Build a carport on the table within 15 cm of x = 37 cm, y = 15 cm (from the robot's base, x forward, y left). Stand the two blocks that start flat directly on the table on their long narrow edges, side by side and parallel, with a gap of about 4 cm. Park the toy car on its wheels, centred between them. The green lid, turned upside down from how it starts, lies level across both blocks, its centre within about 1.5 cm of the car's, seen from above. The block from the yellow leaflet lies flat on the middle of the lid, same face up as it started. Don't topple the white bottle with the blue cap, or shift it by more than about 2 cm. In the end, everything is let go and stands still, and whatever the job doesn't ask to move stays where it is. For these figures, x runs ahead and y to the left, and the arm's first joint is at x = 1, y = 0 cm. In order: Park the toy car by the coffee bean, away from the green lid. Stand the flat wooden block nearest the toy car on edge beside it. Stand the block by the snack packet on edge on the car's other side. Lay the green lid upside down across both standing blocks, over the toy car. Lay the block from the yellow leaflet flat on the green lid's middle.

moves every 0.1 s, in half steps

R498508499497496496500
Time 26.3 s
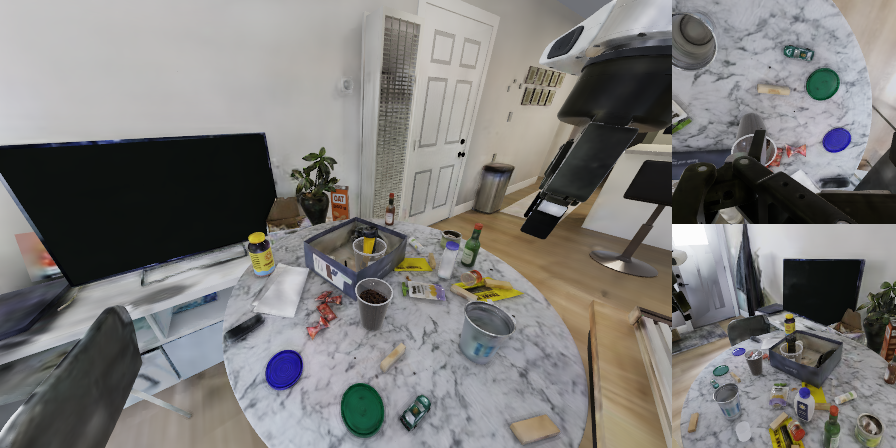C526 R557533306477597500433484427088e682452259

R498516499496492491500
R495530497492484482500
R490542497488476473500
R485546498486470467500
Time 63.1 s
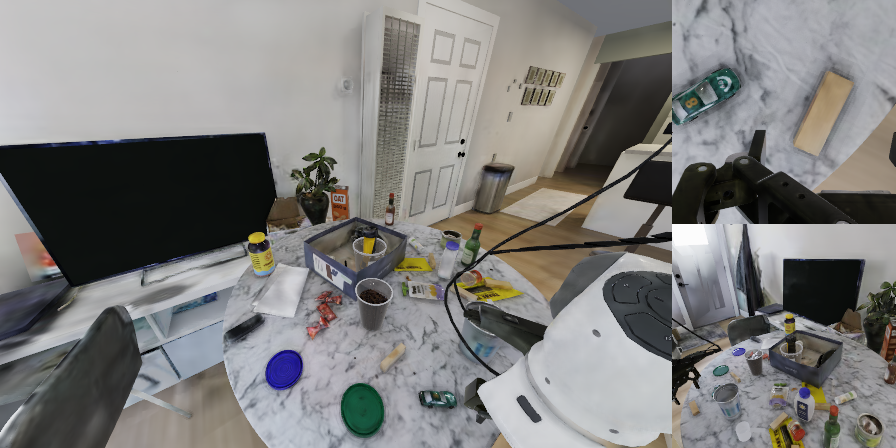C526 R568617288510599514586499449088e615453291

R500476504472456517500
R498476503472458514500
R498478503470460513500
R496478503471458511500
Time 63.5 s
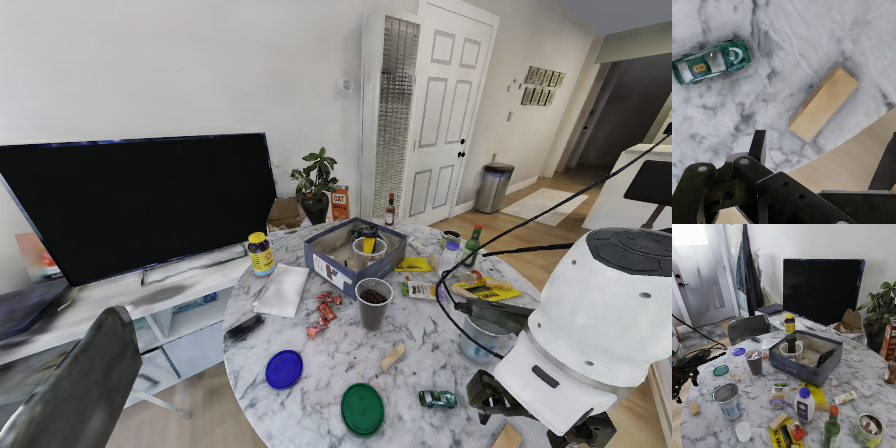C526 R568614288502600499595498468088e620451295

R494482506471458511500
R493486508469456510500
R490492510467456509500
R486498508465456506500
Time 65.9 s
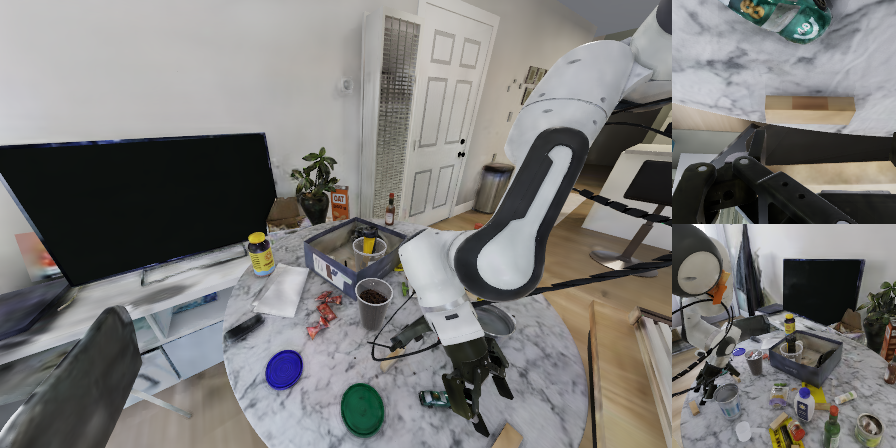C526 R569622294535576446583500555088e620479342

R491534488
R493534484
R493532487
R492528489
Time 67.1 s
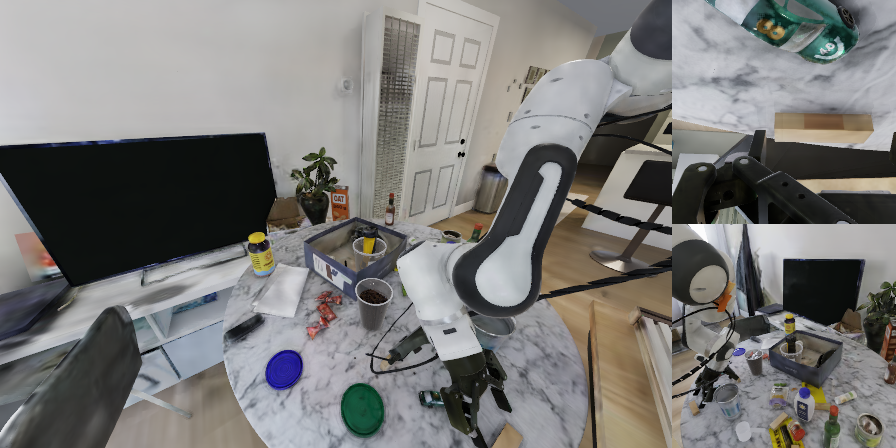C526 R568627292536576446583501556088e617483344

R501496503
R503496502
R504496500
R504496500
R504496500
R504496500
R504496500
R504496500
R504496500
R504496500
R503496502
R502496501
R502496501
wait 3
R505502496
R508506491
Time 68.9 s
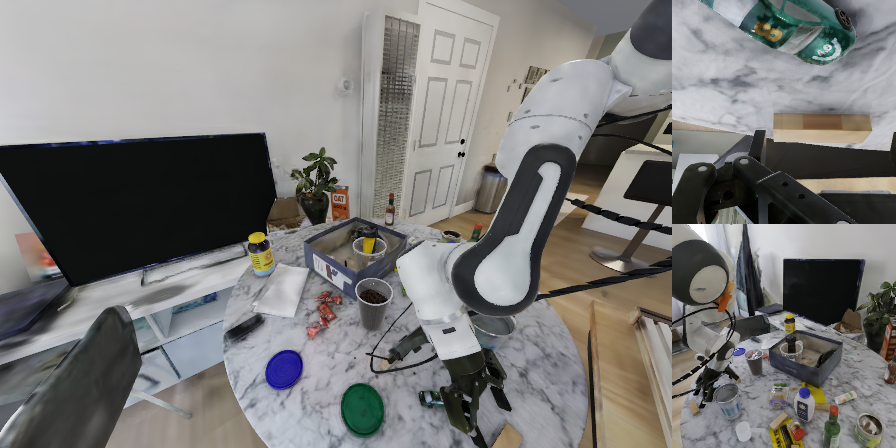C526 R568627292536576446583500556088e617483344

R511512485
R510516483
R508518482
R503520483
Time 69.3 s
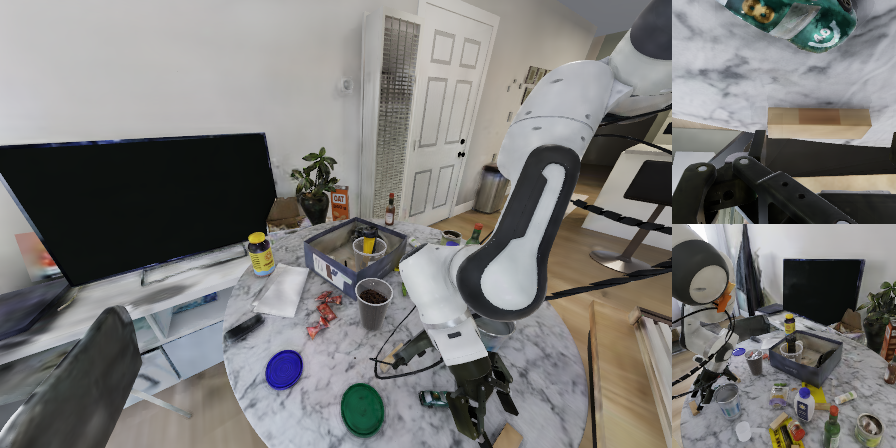C526 R571627290537575446582499557088e617483344

R501522482
R501526482
R501526482503502504500
R497524485
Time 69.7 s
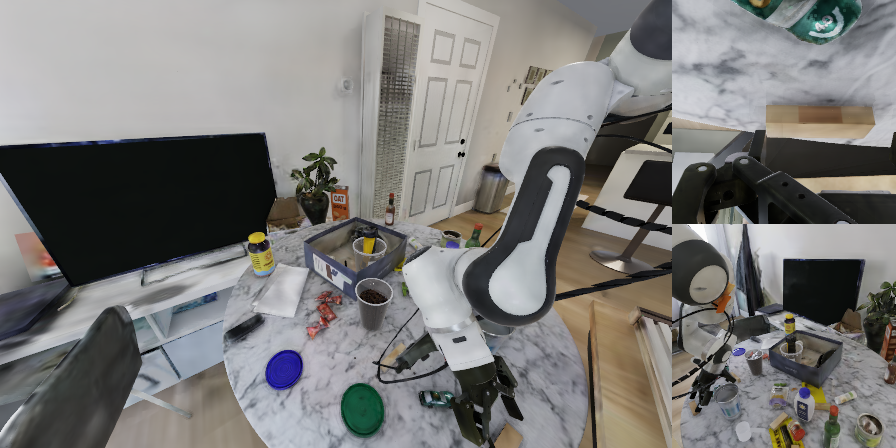C526 R572628289537576446582499557088e617483344

R495524488
R493522492
R492520493
R492520493
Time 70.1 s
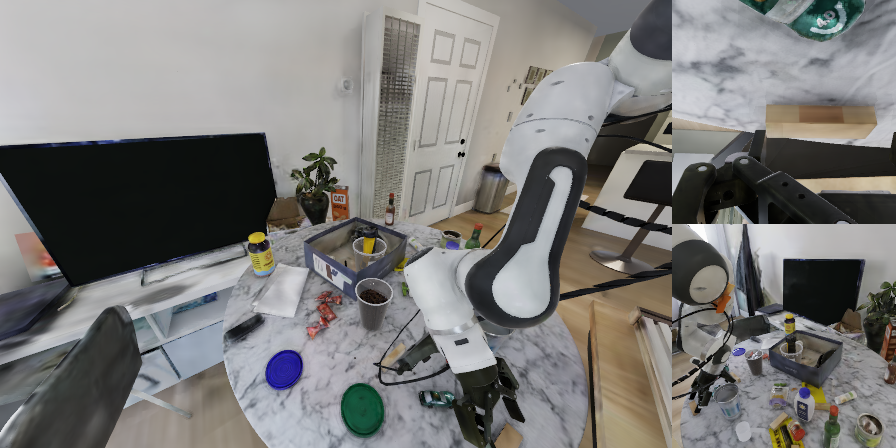C526 R572628288537576447582499557088e617483343

R492520493
R495518493
R495512493
R496508495
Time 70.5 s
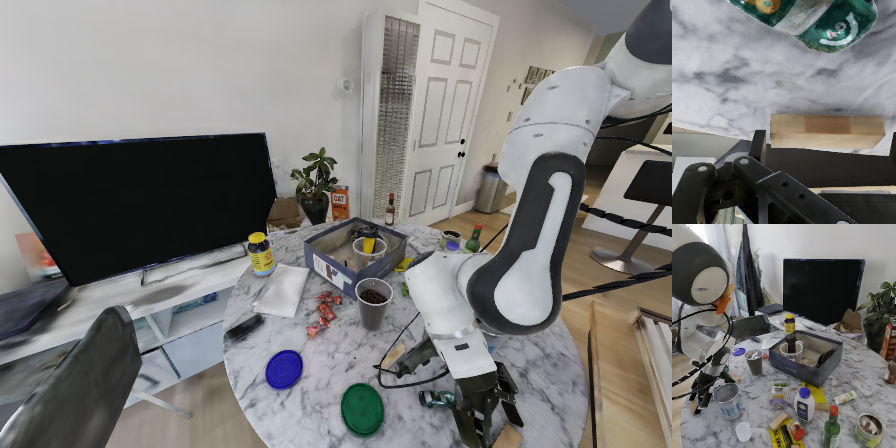C526 R571630288536577447583500556088e615484343

R497504498
hold
R496500503
R496498503
R496498503
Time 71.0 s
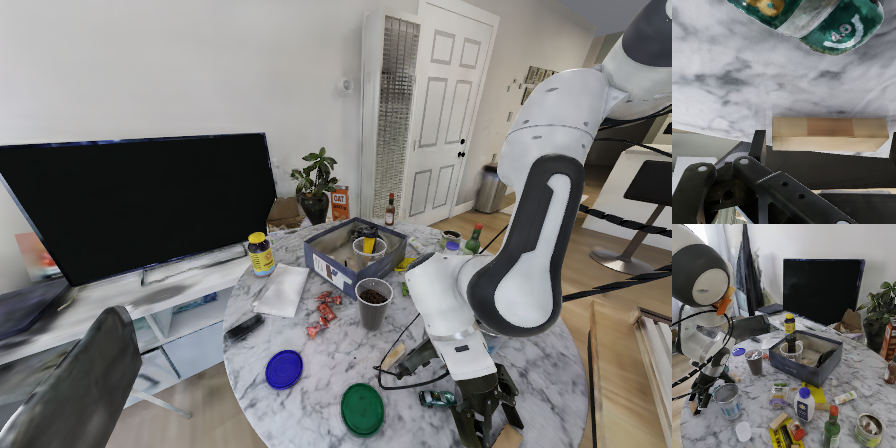C526 R571631287536577447583500556088e615484343

hold
hold
hold
hold
hold
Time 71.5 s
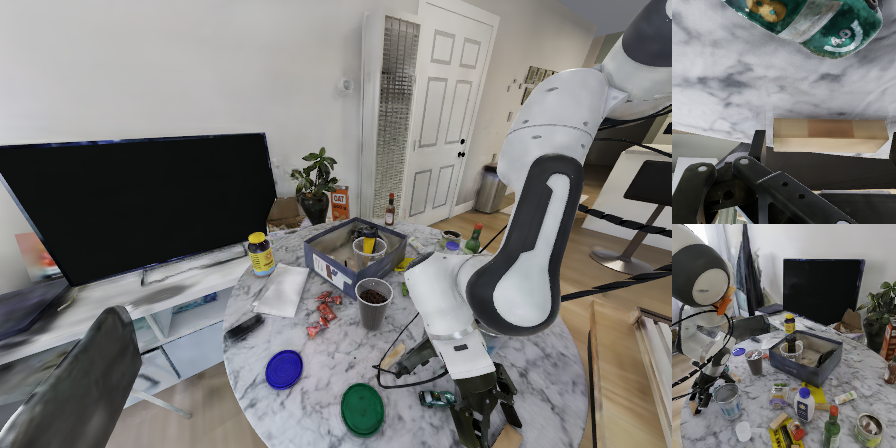C526 R571631288535577447583500556088e615484343

R503498499498498499460
R502498501498498499460
R502498501498498499460
R502498501498498499460
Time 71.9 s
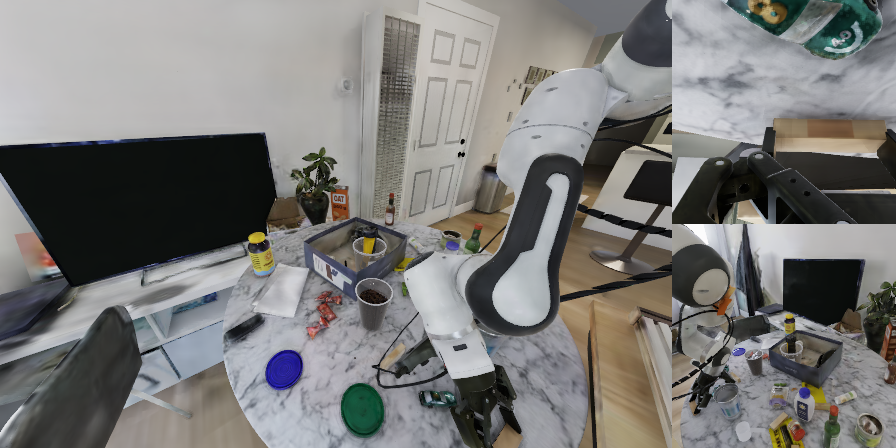C526 R571631288536577447583500556075e615485344

R503498499498498499460
R501498498498500499460
R500500500500500500460
hold
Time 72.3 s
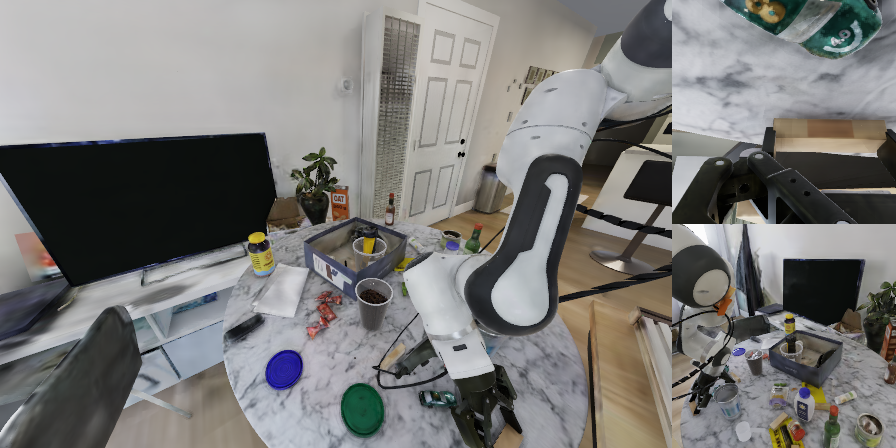C526 R571631288536577447583500556075e615485344

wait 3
R497494505
R492488509
R484476525
R475462536
R470454545503502502490
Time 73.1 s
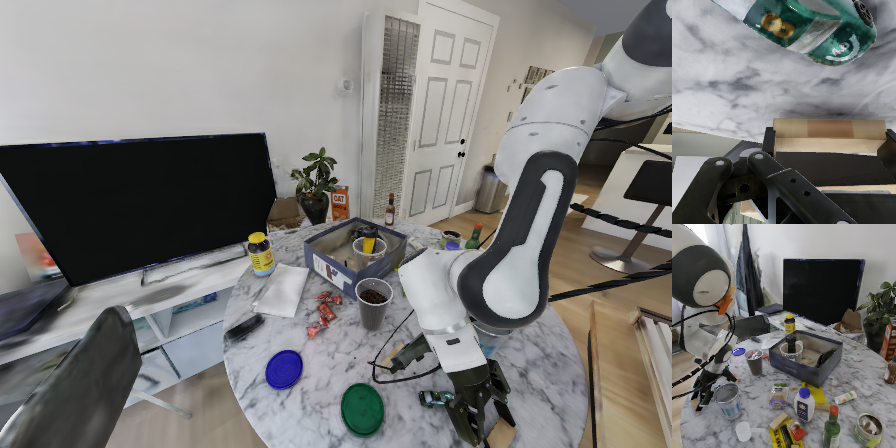C526 R568629290536577447583500556075e616484344

R471450548508504507490
R478452536518510512490
R486454524530514517490
R492460514538518521490
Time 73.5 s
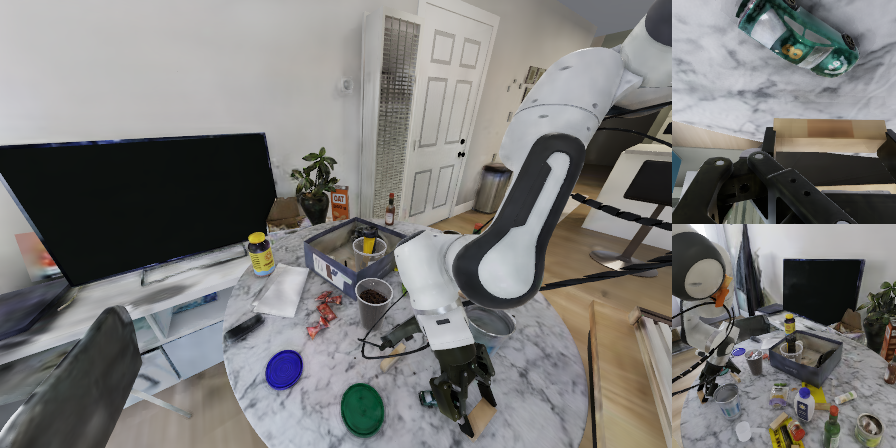C526 R562624295529582451585502553075e618479341

R502462508546520524490
R509464508552520522490
R514466512555520521490
R512468516557520521490
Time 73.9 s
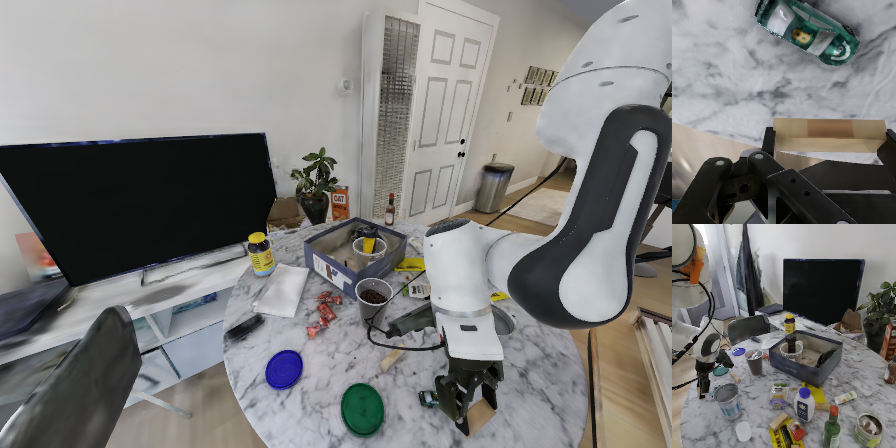C526 R559621294515593466590502544075e619468331

R508468518559522522490
R502472522560522520490
R496470523559522522490
R487470520557524521490
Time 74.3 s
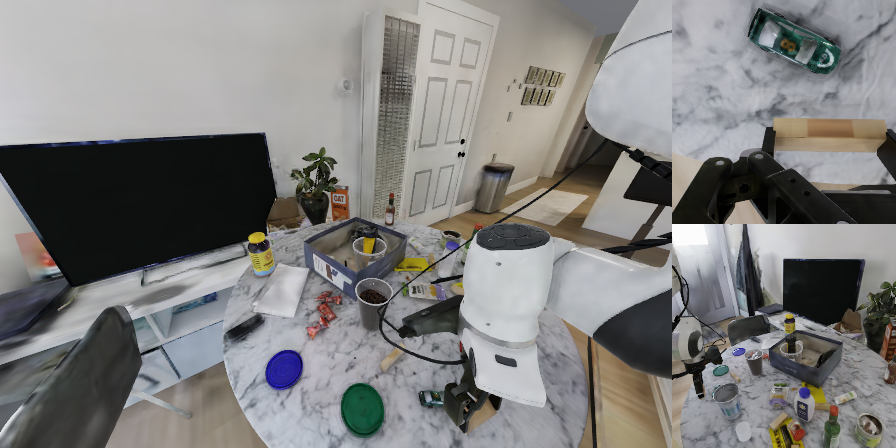C526 R559620296506600492593497536075e615460313

R480470516554524523490
R475470511552524522490
R471472507549524523490
R468478505547526522490
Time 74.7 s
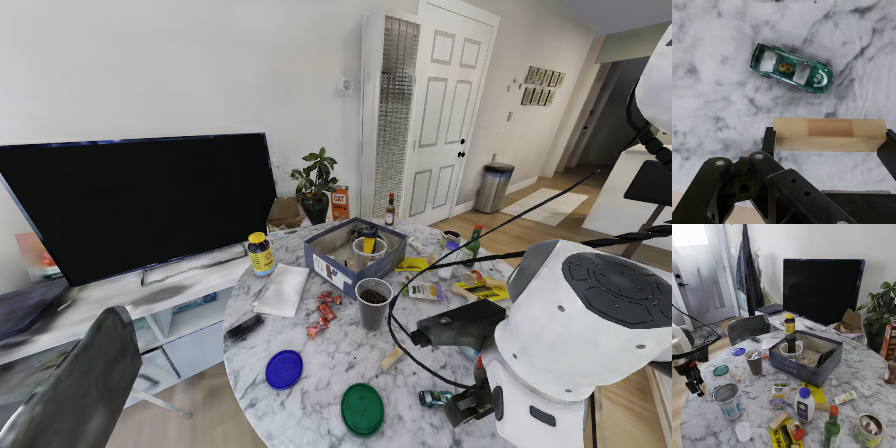C526 R557619297498598519596496527075e610457298

R467482507548526520490
R468490507549524518490
R471498507549524516490
R476510502548524513490
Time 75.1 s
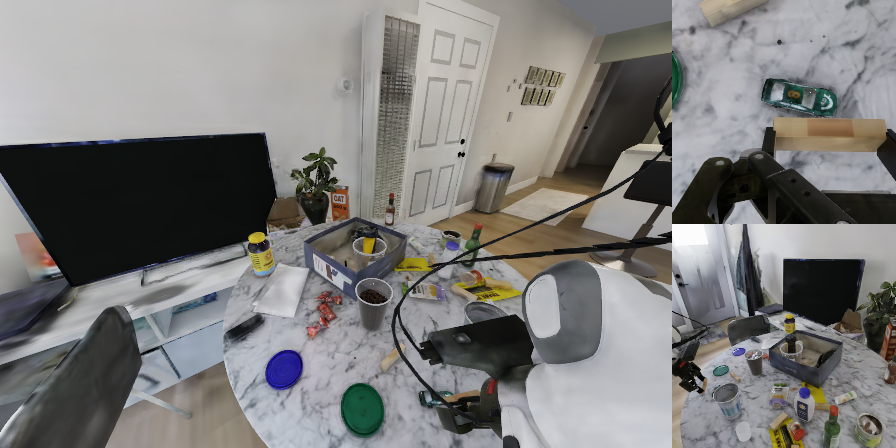C526 R553617299495589545599498516075e607458289

R477518501547524510490
R479524497548522508490
R478528494546522508490
R483532493541522505490
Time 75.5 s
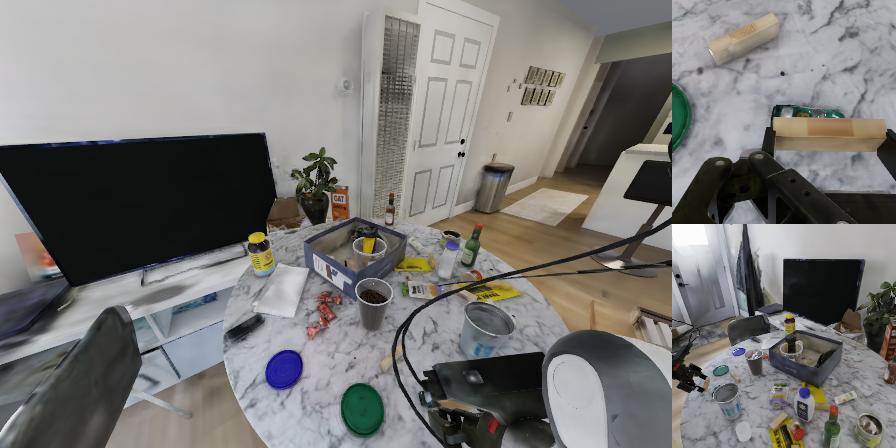C526 R550618300496574567600499507075e599464282

R488534493535522503490
R494536494524518502490
R497536496515514502490
R503534499506512501490
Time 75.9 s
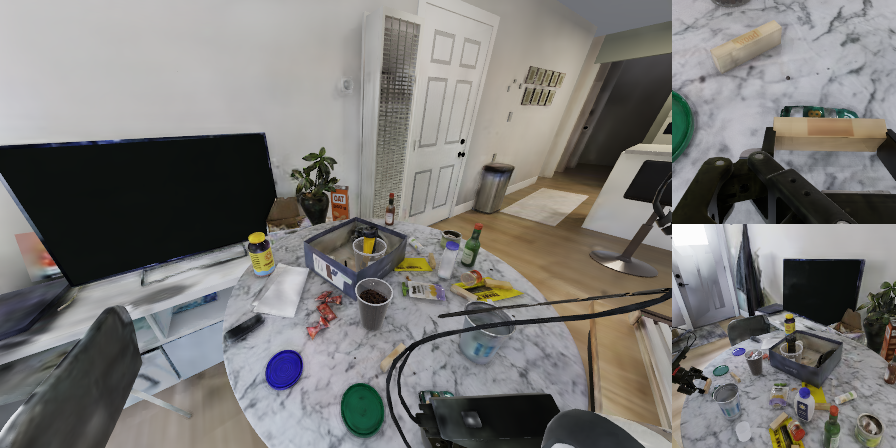C526 R548623300499564577600499502075e591472277

R506530501502510501490
R507518499499508502490
R506516501499508502490
R506516501499506502490
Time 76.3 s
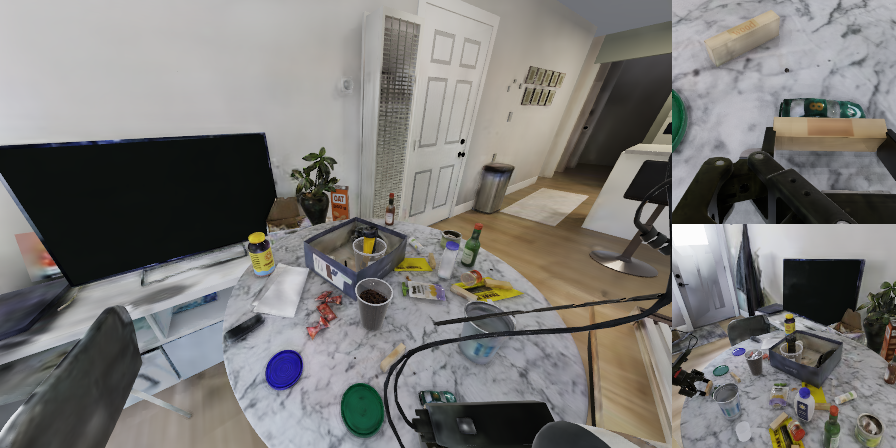C526 R548626300501564577600499500075e589475277

R506514501499506502490
R508516502
R507518504
R505516503
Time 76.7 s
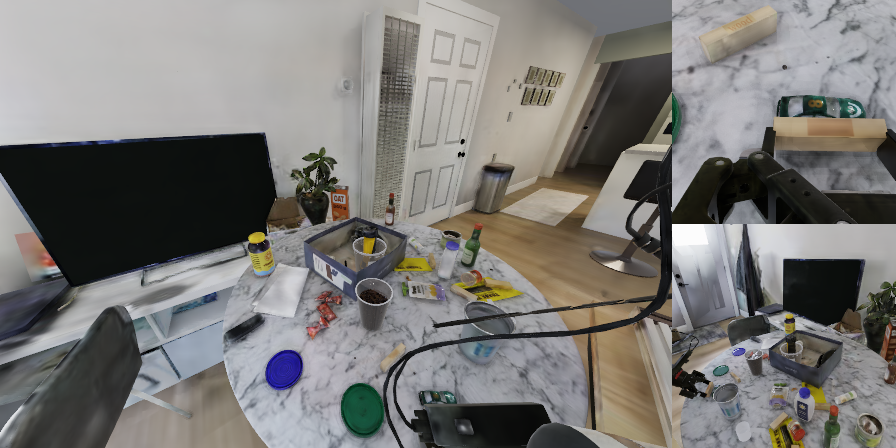C526 R549628301502563577600498500075e588476277

R503514504
R502510501
R502508501
R502506501
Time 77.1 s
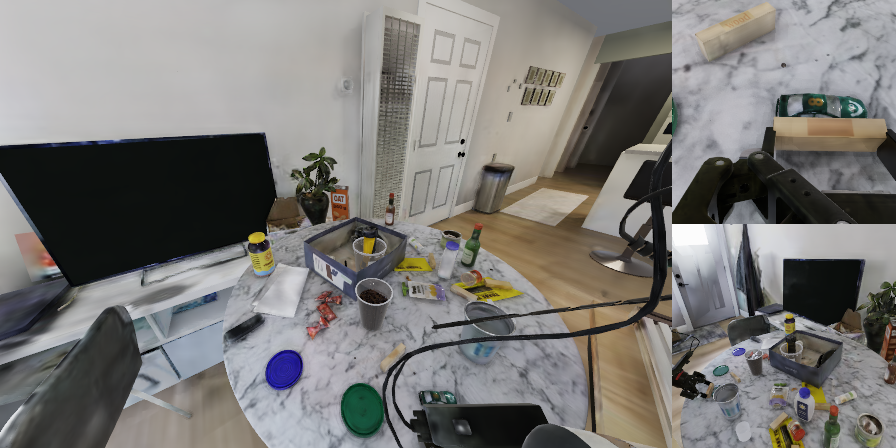C526 R549629301502563577600498499075e587477277

R503504499
R503504499
R503504499
R503504499
R501504498
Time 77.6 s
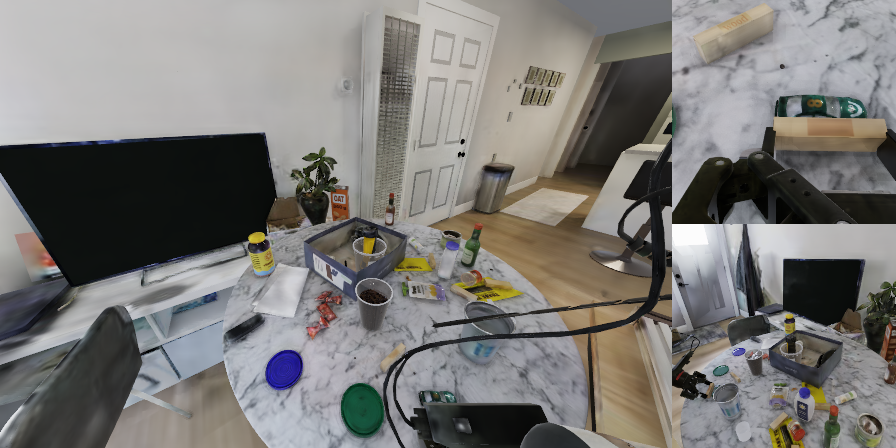C526 R549629302502563577600499498075e587478277

R501504498
hold
hold
hold
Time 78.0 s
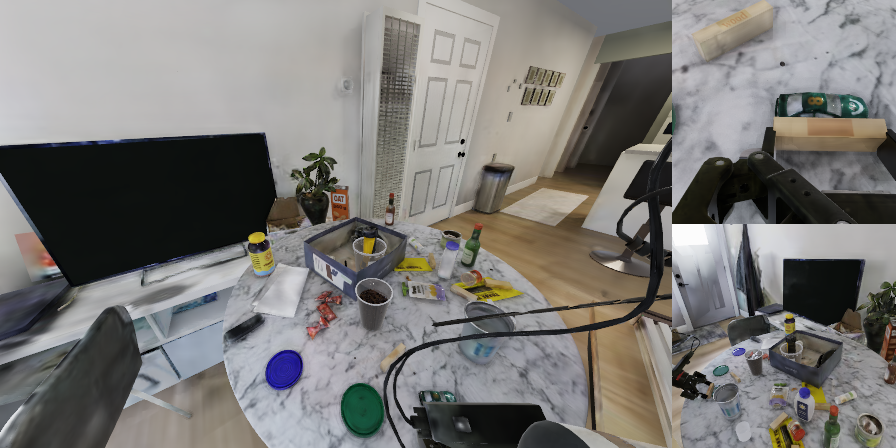C526 R549630301502564577600499498075e587478276

hold
hold
hold
hold
R503498499500500500514
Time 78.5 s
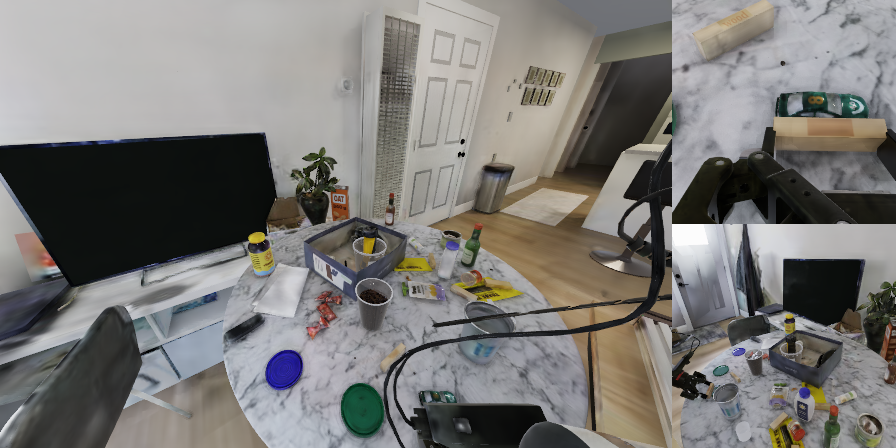C526 R549630301502564577600499498075e587478276

R503498499500500500514
R503498499500500500514
R501498498500500500508
hold
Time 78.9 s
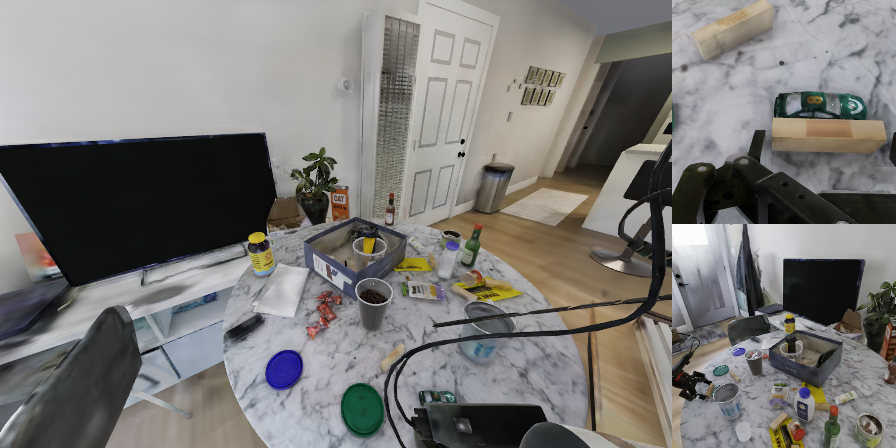C526 R549630301502564577600499498088e587477276

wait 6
R499490497
R499482493
R500460491497500501500
R501438489496502500500
R516416516484506500500
R533400544474510497500
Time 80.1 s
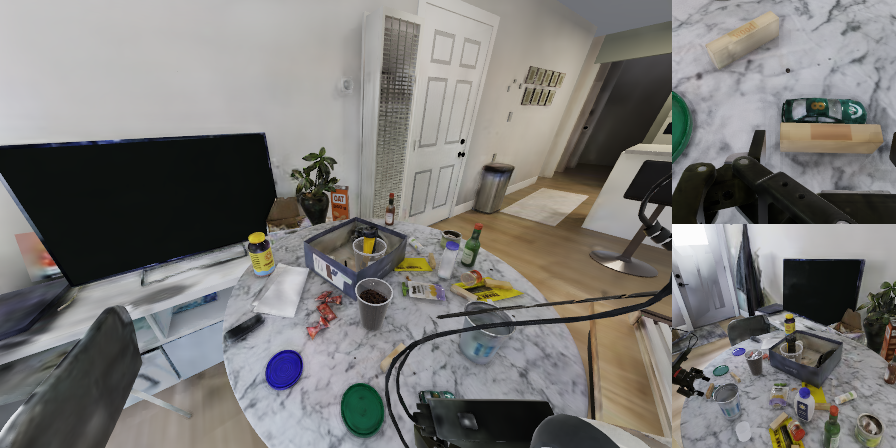C526 R548624300501566575600502498088e592472278

R549388580461514496500
R560380607454516497500
R566376619450518499500
R555404586463512500500
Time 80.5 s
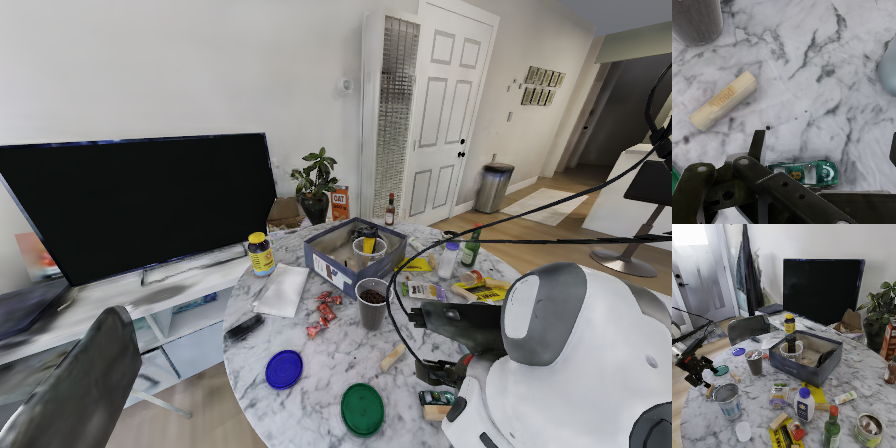C526 R553610315506580559599500489088e608457289

R555406579464510503500
R558414576461510504500
R564414591456512505500
R563426600458510506500
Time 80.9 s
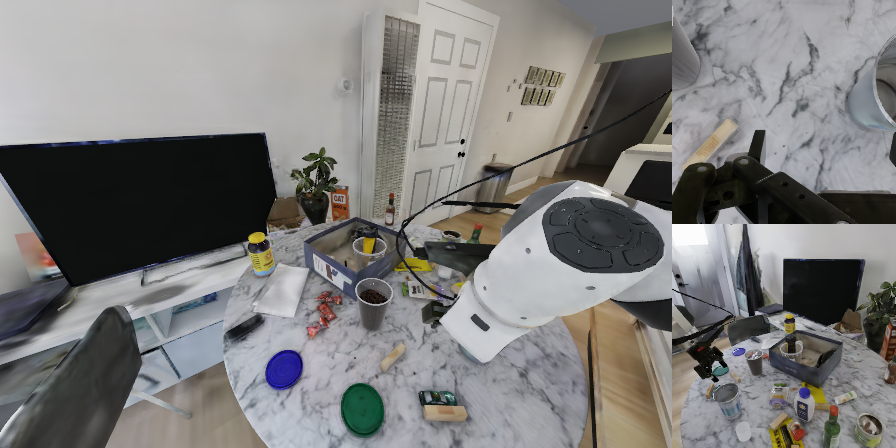C526 R559600326509589544598499483088e624449293

R563442597463508509500
R561458584467508509500
R547474556476504505500
R546488553482506504500
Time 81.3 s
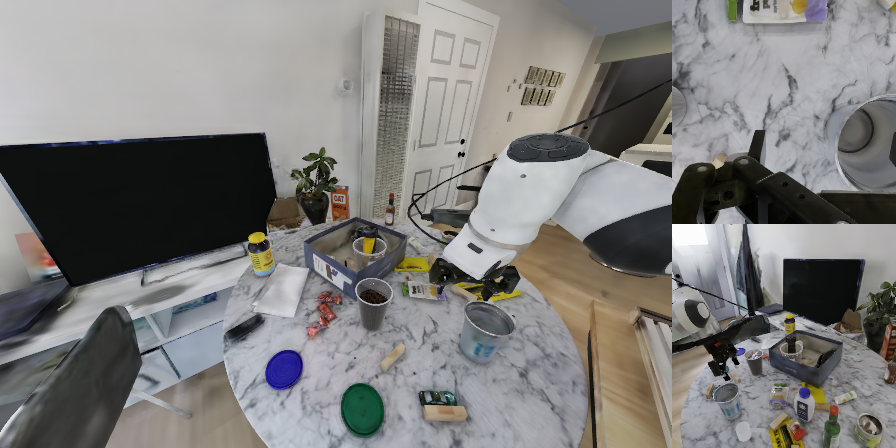C526 R569593341507596527597500476088e637445293

R546496558486510504500
R549500564489512503500
R554510571500518500500
R556520575509524496500
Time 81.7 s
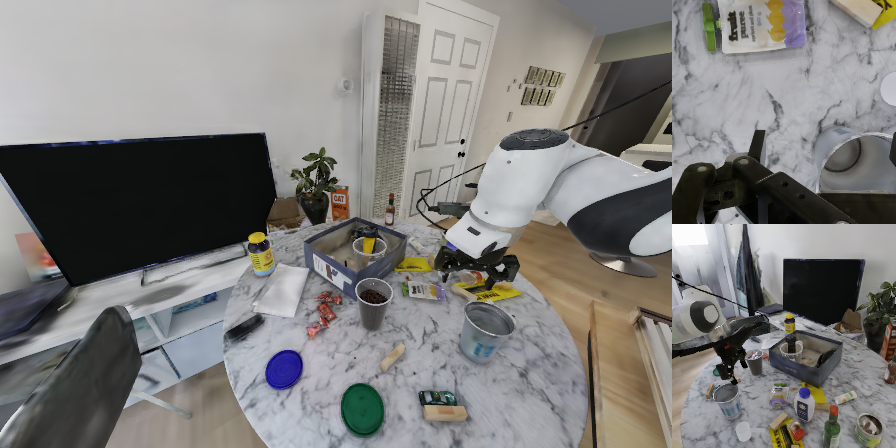C526 R576593350509597524595499468088e639445295

R545524562512522495500
R547534563517526494500
R547542568521530491500
R539538565519526490500
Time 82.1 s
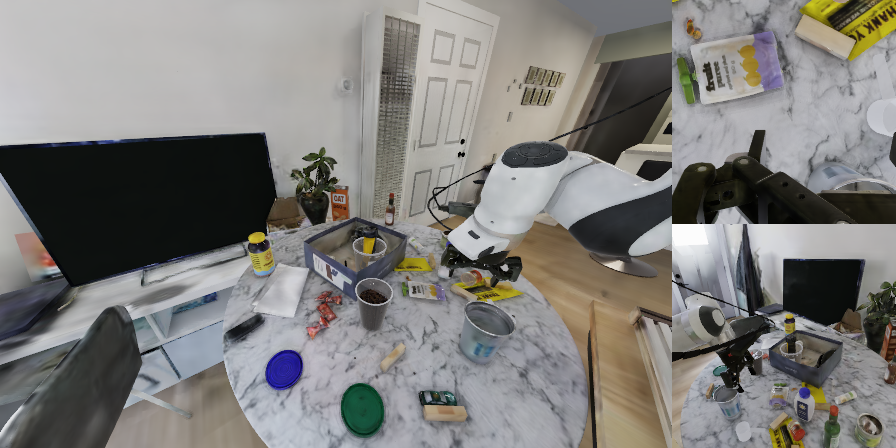C526 R584597357515594531590501456088e637446298

R540544573521530487500
R542548581523532483500
R532542573520528484500
R532554573521530482500
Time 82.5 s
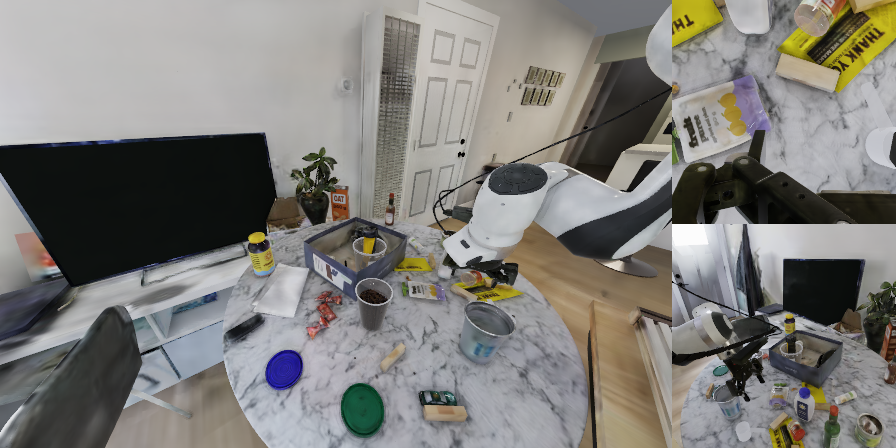C526 R590602364525589537582501443088e630449304

R533562576522532480500
R528558568520528481500
R528566568521528479500e402562548
R526566565519526478500e399568545
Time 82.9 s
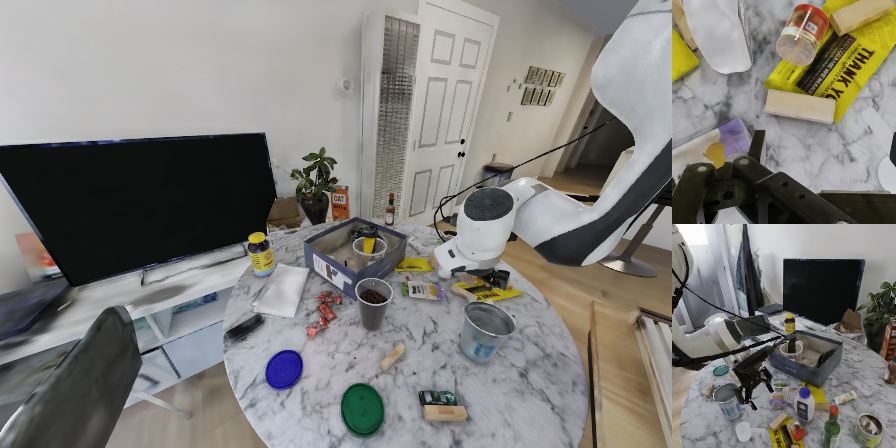C526 R595609369536585540574500433088e622454309

R523562561519524478500
R513560551517520482500
R505556540513516484500
R503548531510512487500
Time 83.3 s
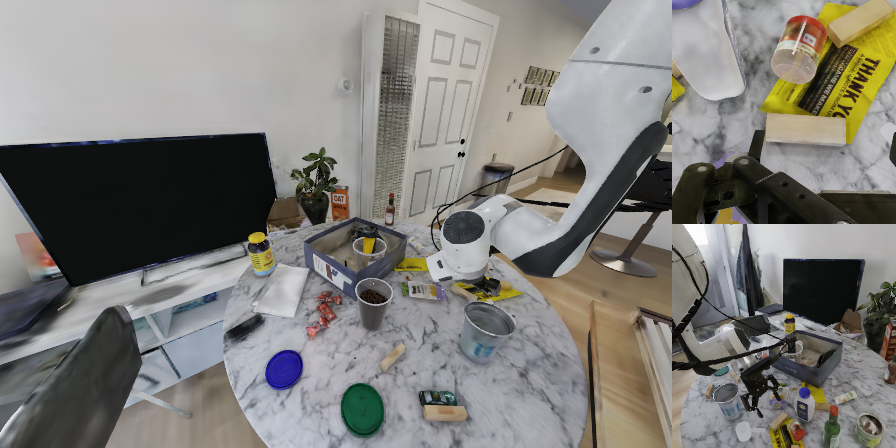C526 R599618375546578541567500425088e611462314

R501540526508510491500
R502532524505508491500
R502524522505506491500
R500520516504506493500
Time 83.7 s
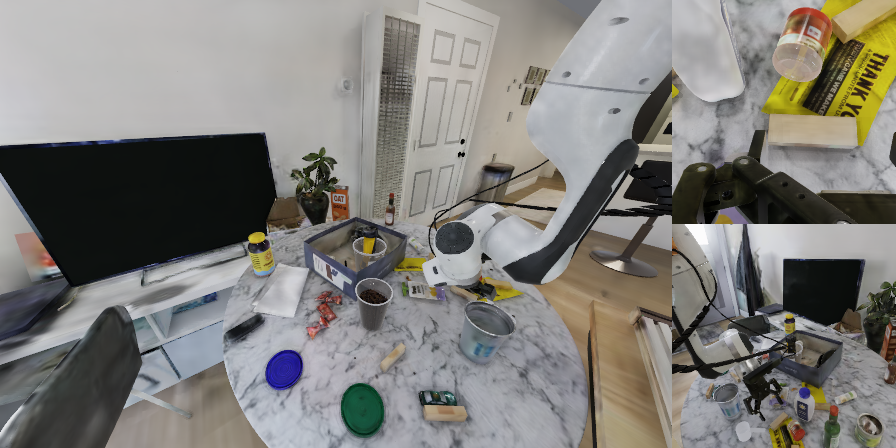C526 R599622376549577542565500424088e606466316

R499520513504506493500
R499522511503504495500
R497522510503504495500
R497518510503504495500
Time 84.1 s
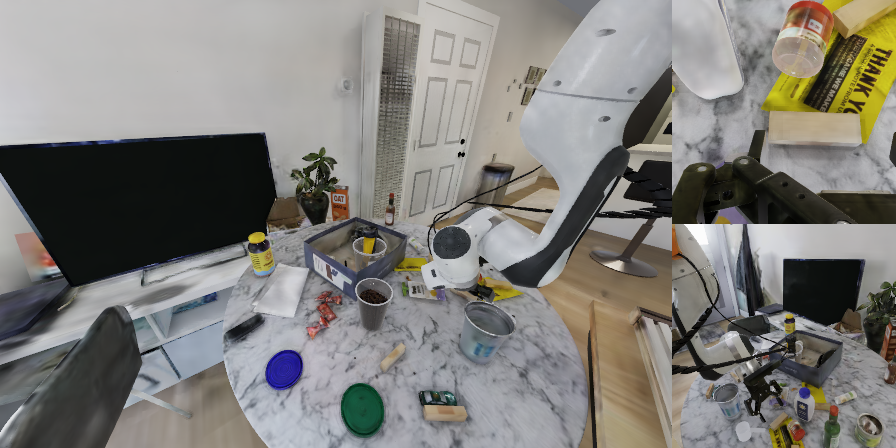C526 R599624376549576542564500424088e605468317

R499514511503504495500
R499510511503504495500
R500506512
R500506512
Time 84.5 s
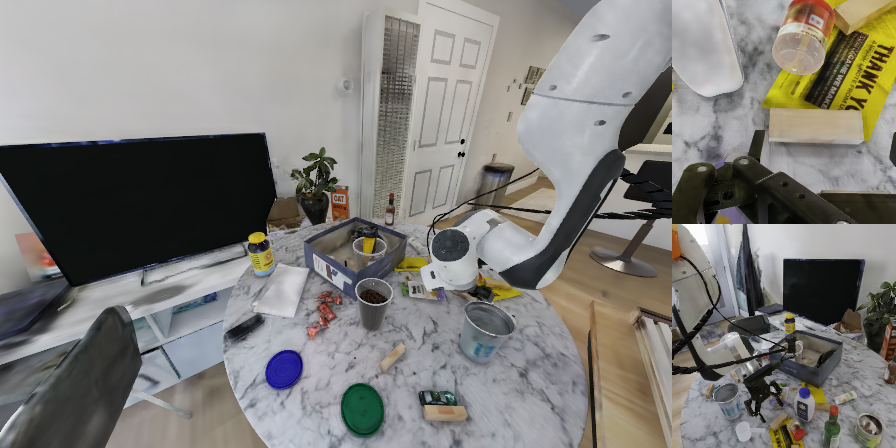C526 R598625376550576542564500423088e604469317

R500504512
R500506509
R500504504
hold
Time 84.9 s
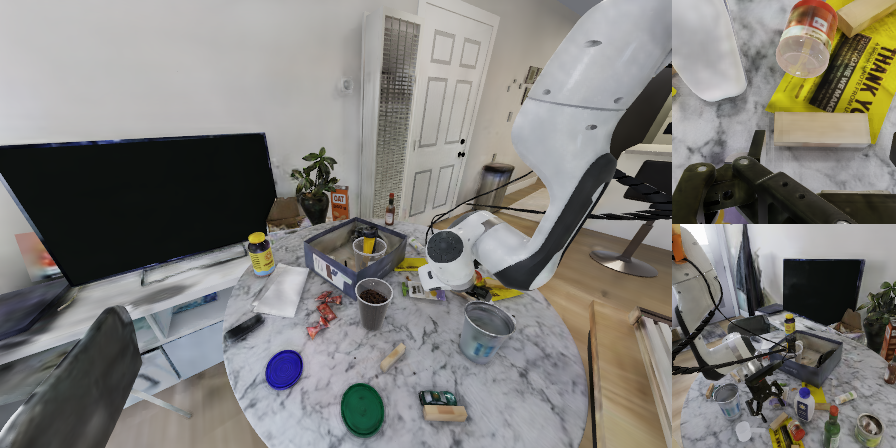C526 R598626378551575542563500422088e603470317

hold
hold
hold
hold
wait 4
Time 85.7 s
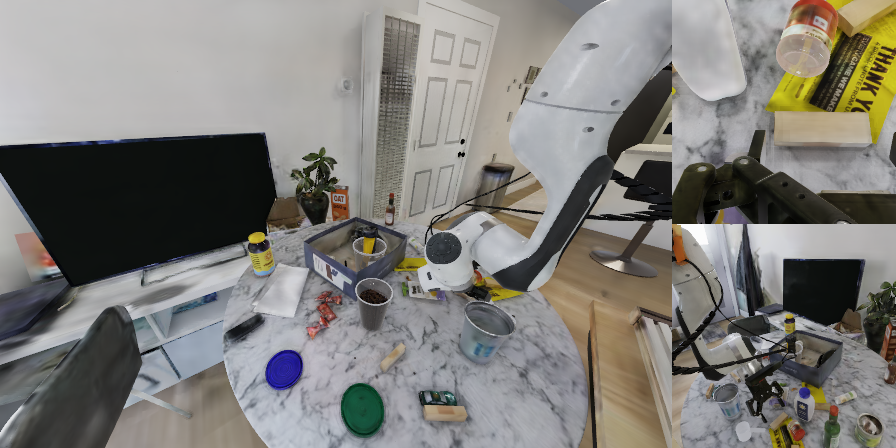C526 R598626378552574542563500422088e602471317

hold
hold
R505502503
R508508507
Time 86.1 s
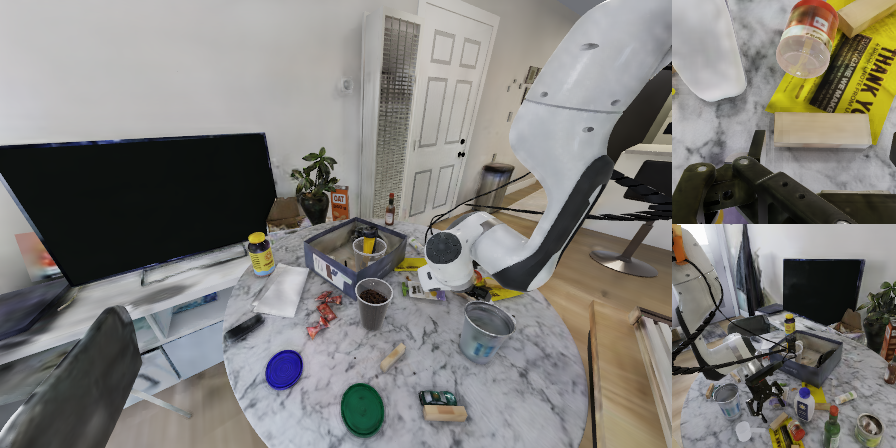C526 R599626378552574542563500422088e602471317

R511514509
R511520509
R511524509
R508526507
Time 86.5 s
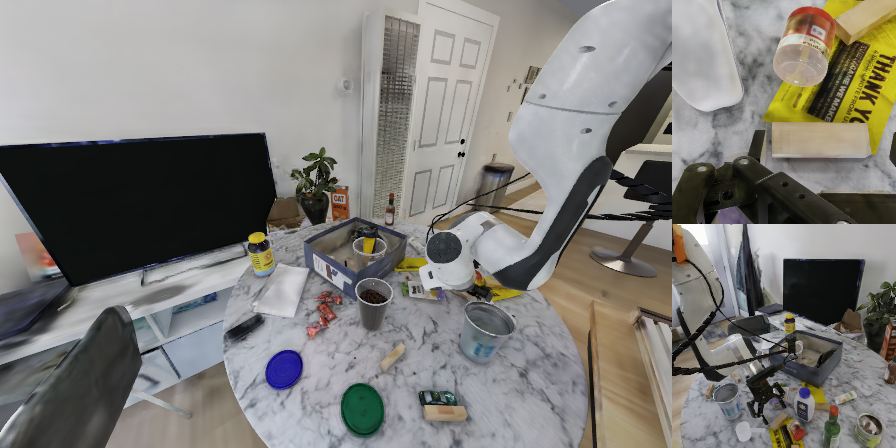C526 R601626379553574542562499422088e602471318

R506528510
R503532511
R502530513498496503500
R499528511500496504500
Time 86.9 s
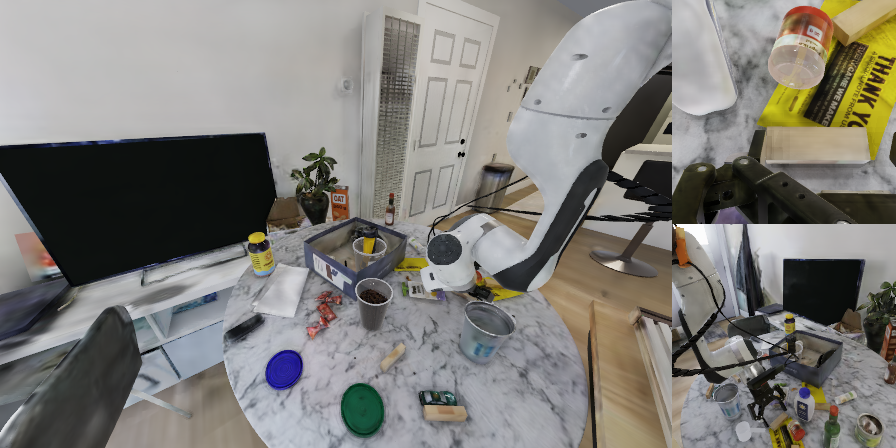C526 R602628379554574541562499421088e601472318

R496524511500496504500
R494520510499496506500
R494518510499496506500
R495518509500496504500
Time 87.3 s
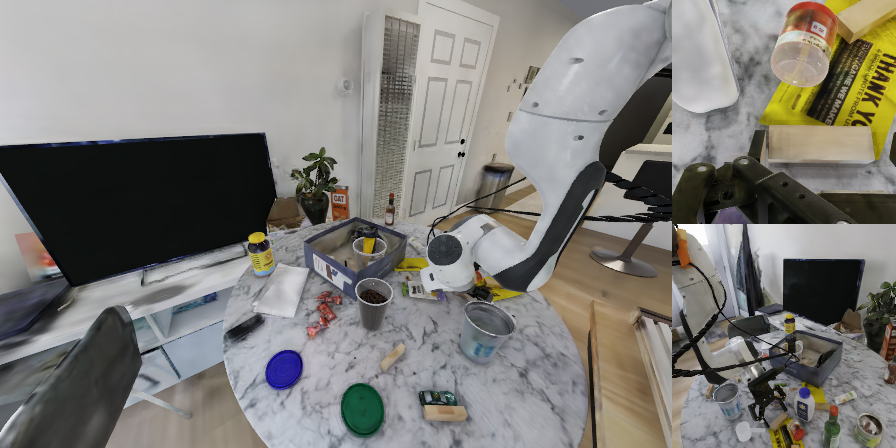C526 R602629380553574541563499422088e601473319

R498516508
R498512503
R497508501
R497504498
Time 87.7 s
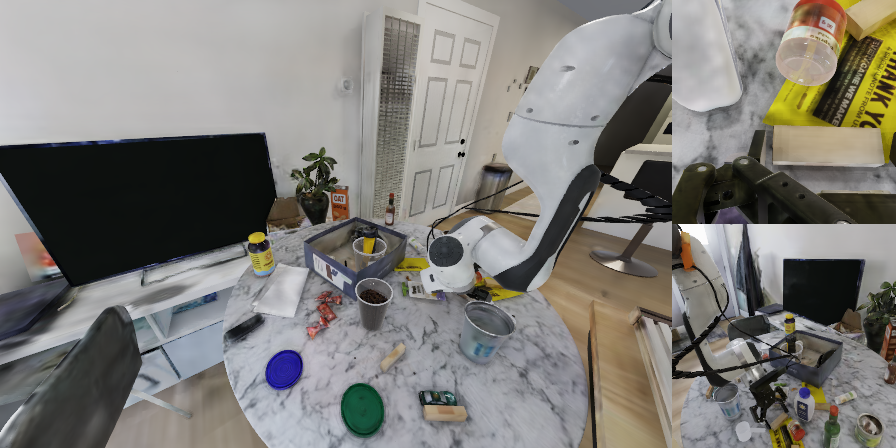C526 R602630381552575542564499423088e601474320

hold
R497498498
R497498496
R499498497
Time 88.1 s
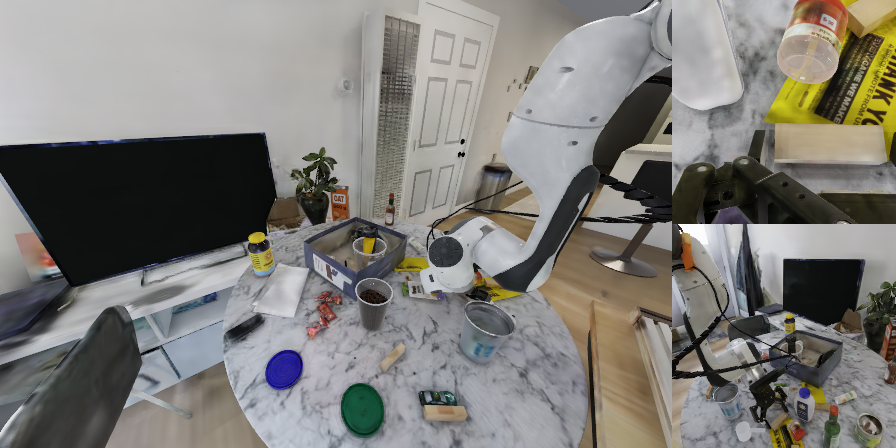C526 R601631380551575542563500423088e600474320

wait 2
R503496499
R503496499
R503496499
R503496499
R503496499
R503496499
R503496499
R503496499
R503496499
hold
R501496498500500500460
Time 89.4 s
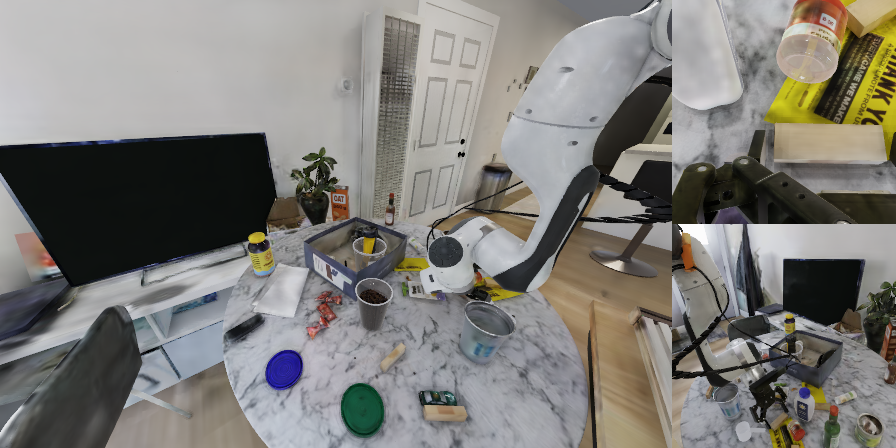C526 R601631380552575542563500422087e600474320

R501496498500500500460
R501496498500500500460
R501496498500500500460
R501498498500500500460
